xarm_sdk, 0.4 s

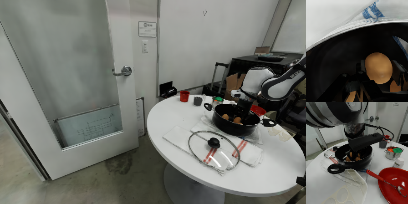R 543 -128 39, 0 0 -100, -97 26 1, 40. Camera 338 711 516, 72 -52 -46, -58 -81 1
arm.set_servo_cartesian([542.9, -128.0, 39.0, 179.7, 0.1, -105.0])
arm.set_gripper_position(401)

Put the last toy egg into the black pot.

arm.set_servo_cartesian([543.2, -128.6, 39.0, 179.8, 0.1, -105.1])
arm.set_gripper_position(586)
